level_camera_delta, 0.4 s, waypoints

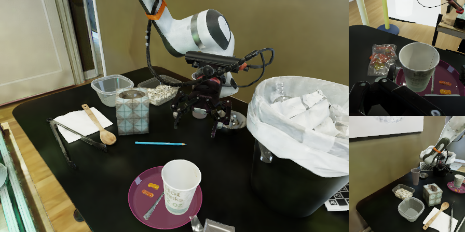R 58 319 415, -29 45 -85, -95 -1 32, 88. Camera 492, 2 55 83, 100 -4 0

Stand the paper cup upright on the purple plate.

R500500500
